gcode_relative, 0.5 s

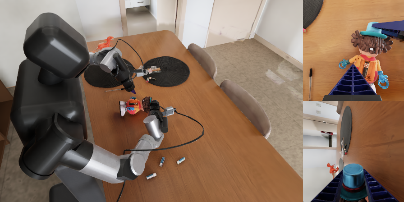R 455 170 69, 44 83 -34, 1 -38 -92, 46. L 353 254 127, 41 -4 -91, -11 -99 -1, 0. Camera 147 -581 931, 24 65 -72, 93 -36 -1

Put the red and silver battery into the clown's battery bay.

T1 G91 G1 X0.0 Y0.0 Z0.0 A0.0 B0.0 C0.0 S37.5
T2 G91 G1 X42.5 Y55.8 Z-3.2 A0.3 B-1.2 C19.3 S0.0
